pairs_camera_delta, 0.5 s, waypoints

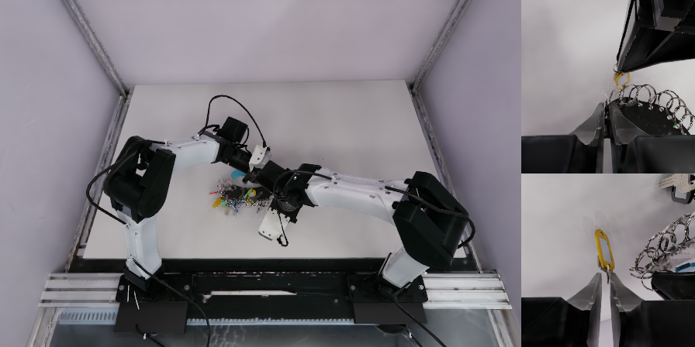R 80 67 849, -8 29 95, -89 -45 6, 3. L 39 23 865, 89 43 12, -36 85 -39, 2. Camera 853, -3 -49 -87

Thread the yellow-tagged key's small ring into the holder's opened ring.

R: position x=+3 y=-14 z=-4 rotation rx=+23.4 ry=+6.3 rz=-5.6 grip=-3 | L: position x=+1 y=+1 z=-3 rotation rx=-16.3 ry=-3.8 rz=+1.1 grip=-2
